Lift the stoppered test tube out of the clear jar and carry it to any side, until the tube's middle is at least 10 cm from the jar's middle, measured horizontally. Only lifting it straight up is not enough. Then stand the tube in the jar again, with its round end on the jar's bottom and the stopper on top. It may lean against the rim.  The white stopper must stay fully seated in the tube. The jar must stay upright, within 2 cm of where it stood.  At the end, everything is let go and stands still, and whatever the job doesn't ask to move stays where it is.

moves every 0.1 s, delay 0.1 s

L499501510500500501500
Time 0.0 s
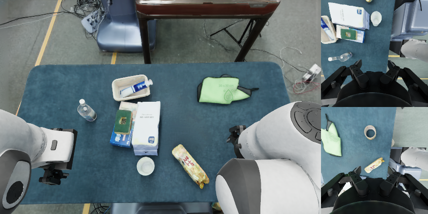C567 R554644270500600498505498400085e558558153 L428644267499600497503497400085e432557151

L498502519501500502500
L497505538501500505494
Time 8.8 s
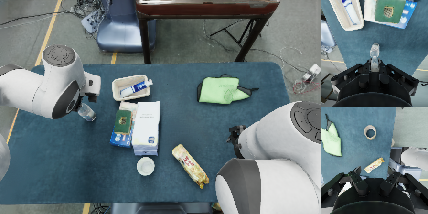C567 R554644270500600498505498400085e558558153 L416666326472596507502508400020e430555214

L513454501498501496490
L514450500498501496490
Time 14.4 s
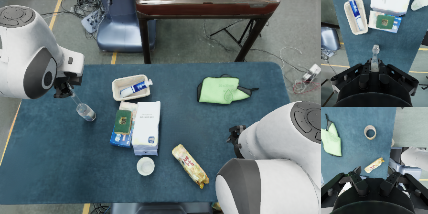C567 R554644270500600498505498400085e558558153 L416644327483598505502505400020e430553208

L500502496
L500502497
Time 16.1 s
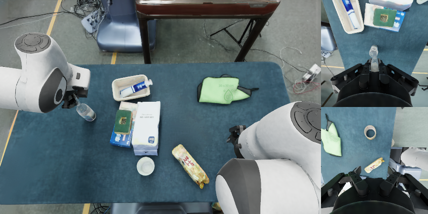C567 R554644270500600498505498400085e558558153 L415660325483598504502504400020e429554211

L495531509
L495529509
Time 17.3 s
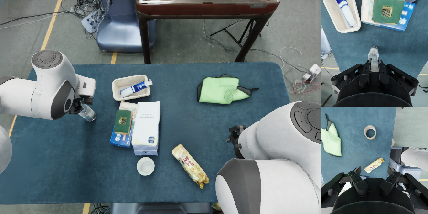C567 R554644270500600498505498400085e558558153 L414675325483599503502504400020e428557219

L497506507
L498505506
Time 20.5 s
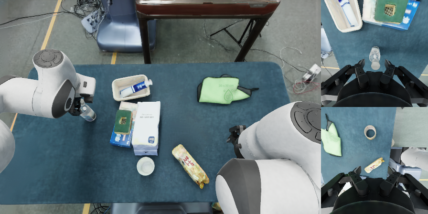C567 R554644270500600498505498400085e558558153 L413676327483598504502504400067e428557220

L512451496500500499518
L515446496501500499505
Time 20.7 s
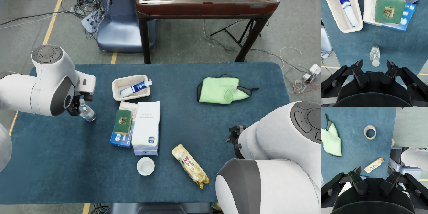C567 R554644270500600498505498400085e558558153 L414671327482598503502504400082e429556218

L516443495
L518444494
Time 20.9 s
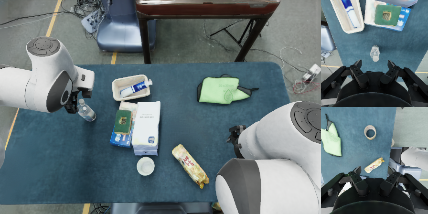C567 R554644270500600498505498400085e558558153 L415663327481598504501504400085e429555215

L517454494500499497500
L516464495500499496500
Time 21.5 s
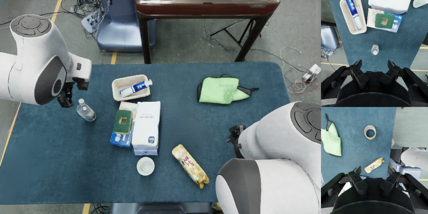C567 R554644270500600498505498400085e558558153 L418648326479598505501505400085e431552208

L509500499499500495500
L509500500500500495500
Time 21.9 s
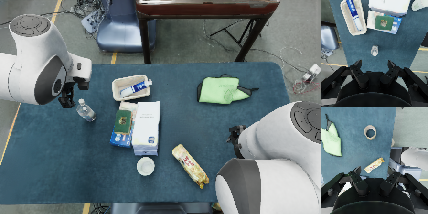C567 R554644270500600498505498400085e558558153 L420648325481598504503505400085e431552208

hold
hold
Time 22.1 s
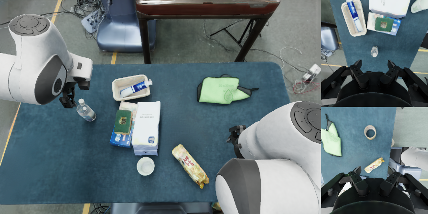C567 R554644270500600498505498400085e558558153 L420648325483598504503505400085e431552208

hold
hold
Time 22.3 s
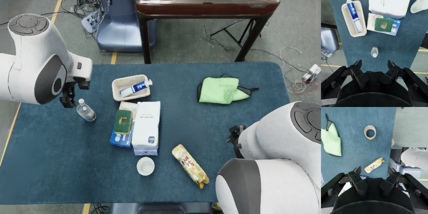C567 R554644270500600498505498400085e558558153 L421648325483598504503505400085e431552208

hold
hold
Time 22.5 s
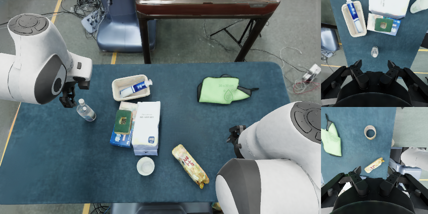C567 R554644270500600498505498400085e558558153 L421648325483598504502505400085e431552208

hold
hold
hold
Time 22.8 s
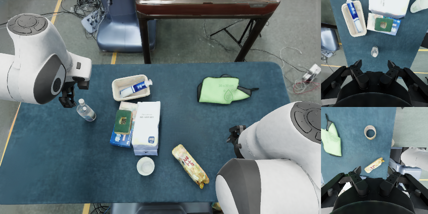C567 R554644270500600498505498400085e558558153 L420648325483598504502504400085e431552208

hold
hold
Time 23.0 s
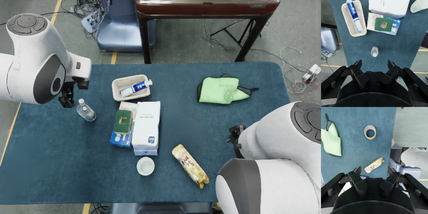C567 R554644270500600498505498400085e558558153 L420648325483598504502504400085e431552208

hold
hold
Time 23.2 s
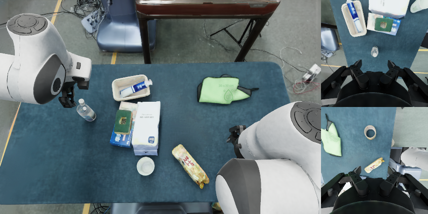C567 R554644270500600498505498400085e558558153 L420648325483598504502504400085e431552208

hold
hold
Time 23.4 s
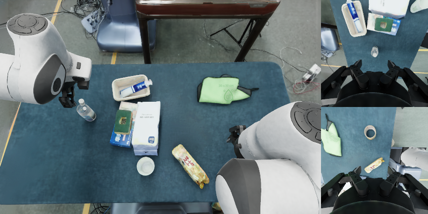C567 R554644270500600498505498400085e558558153 L420648325483598504502505400085e431552208

hold
hold
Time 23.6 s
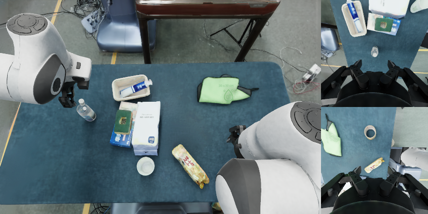C567 R554644270500600498505498400085e558558153 L420648325483598504502505400085e431552208

hold
hold
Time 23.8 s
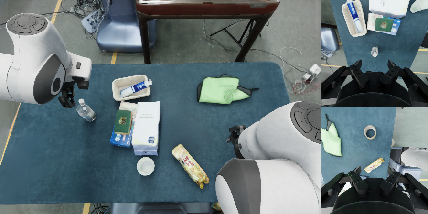C567 R554644270500600498505498400085e558558153 L420648325483598504502505400085e431552207

hold
hold
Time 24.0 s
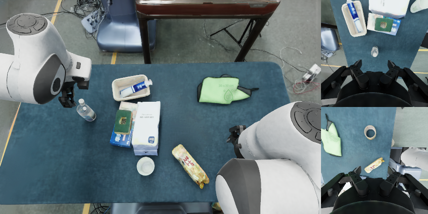C567 R554644270500600498505498400085e558558153 L420648325483598504502505400085e431552207

done
